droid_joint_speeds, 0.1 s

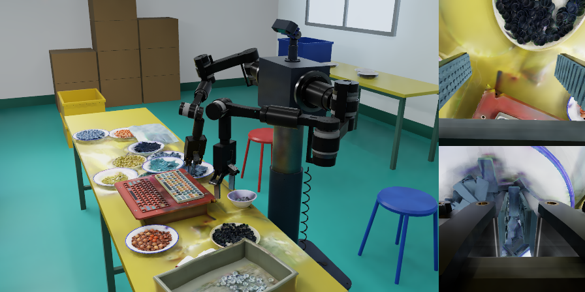R joints -18 74 -75 62 97 -32, 394 -242 42, 4 -34 -94, 100 5 3, 10. L joints -1 46 -90 89 -91 9, 409 264 153, 0 1 -100, 83 56 0, 83. Camera 945 1677 899, -32 -88 -34, -94 34 0

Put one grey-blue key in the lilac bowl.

[0.12, 0.00, -0.04, 0.11, 0.08, 0.02, 0.92, 0.00, 0.00, 0.00, 0.00, 0.00, 0.00, 0.00]
